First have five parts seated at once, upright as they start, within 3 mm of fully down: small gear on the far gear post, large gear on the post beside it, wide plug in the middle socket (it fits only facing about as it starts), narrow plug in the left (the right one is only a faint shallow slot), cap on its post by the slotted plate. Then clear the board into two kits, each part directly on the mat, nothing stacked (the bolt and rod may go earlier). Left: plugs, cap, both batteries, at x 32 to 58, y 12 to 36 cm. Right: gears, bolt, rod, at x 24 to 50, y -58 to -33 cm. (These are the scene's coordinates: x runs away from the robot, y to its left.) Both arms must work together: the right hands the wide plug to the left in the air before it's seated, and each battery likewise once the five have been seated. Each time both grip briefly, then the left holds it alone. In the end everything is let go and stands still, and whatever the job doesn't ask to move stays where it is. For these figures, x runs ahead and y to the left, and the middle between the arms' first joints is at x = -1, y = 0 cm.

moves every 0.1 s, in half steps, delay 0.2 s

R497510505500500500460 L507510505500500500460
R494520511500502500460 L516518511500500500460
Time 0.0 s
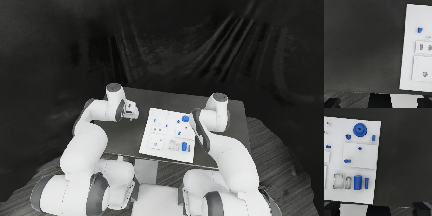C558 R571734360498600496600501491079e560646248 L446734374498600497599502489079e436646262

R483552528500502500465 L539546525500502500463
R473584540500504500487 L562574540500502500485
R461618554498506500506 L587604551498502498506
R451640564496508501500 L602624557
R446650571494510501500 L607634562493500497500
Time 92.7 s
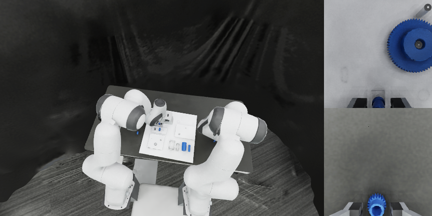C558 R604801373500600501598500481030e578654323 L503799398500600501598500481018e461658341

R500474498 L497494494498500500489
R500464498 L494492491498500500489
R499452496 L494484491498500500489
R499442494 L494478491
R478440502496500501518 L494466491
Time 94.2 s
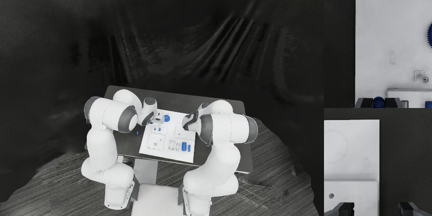C558 R564788389497600503598503481049e563649318 L478793394498600499598502482012e451651334

R367508571495502495500 L408536462
R367510573495502495500 L446540471
R365512573495502495500 L474542480
R367512575495500493500 L490538488502506498490
R367512575495500493500 L497536492502506498490
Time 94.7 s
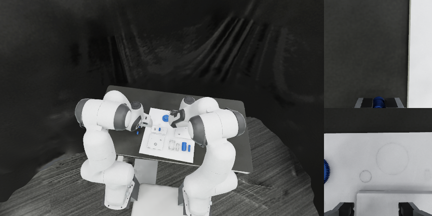C558 R540787398497600503598504481049e555652322 L464797390499600500599501483012e446651335

R384518568495502493500 L497526494
R402526563497502492500 L499516496
R442536547497502492500 L500508498
R474542533497502492500
R496534523497502492500
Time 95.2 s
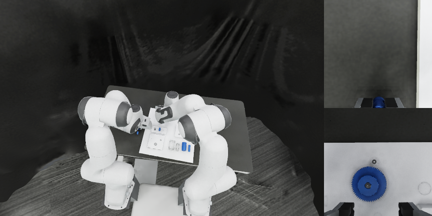C558 R517789408496600502598504482049e547657328 L464802389500600500598500482012e447653338

R505520517499502492500
R507508515499502492500 L498504498
R507500515501502492500
R507498515501502492500
R507500515501502492500
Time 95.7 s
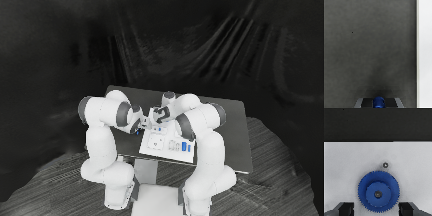C558 R515793409496600500598504482049e545661332 L464802389500600501598500481012e447654339

R506500511499502494500
R505502507
R503504504
R500504500
hold
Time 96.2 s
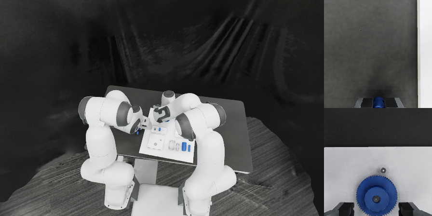C558 R516793411499600500598501480049e545661332 L464802389500600500598500480012e447654339

hold
hold
hold
hold
hold
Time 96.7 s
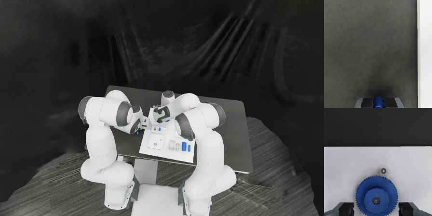C558 R516793411500600500598501481049e544662333 L464802389500600500598500480012e447654339

hold
R499508504
R497520507
R497528507
R497536507
R499534504
R498528502
R499518504
R499510504
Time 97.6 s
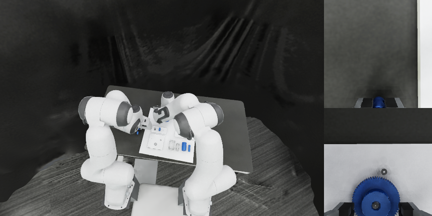C558 R516798410500600499598500481049e544664335 L464802389500600500598500480012e447654339

R497504507
R497504507
R497504505
R499504504
R498504502
R500504500
